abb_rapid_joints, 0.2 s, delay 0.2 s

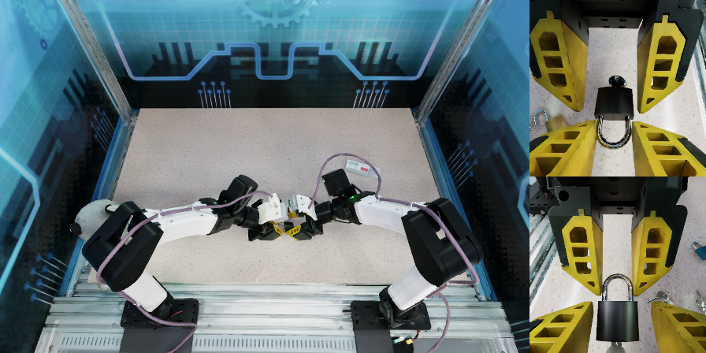R joints 26 92 41 -8 -53 -52, 227 -42 92, -8 85 -51, 100 9 -1, 43. L joints -41 91 44 -1 33 29, 221 -11 91, 5 -77 -64, -99 -10 3, 26. Camera -166 19 938, 55 1 -83, 1 -100 -1
T_ROB_R: MoveAbsJ [26.2,91.7,41.5,-8.4,-53.0,-52.3], vmax, fine, tool0;
T_ROB_R: g_MoveTo 43.2;
T_ROB_L: MoveAbsJ [-41.4,91.2,43.7,-1.3,32.7,28.9], vmax, fine, tool0;
T_ROB_L: g_MoveTo 25.8;

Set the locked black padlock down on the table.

T_ROB_R: MoveAbsJ [24.8,90.4,44.0,-20.2,-48.5,-58.7], vmax, fine, tool0;
T_ROB_R: g_MoveTo 43.1;
T_ROB_L: MoveAbsJ [-41.1,91.3,44.0,-1.3,32.7,29.0], vmax, fine, tool0;
T_ROB_L: g_MoveTo 0.0;
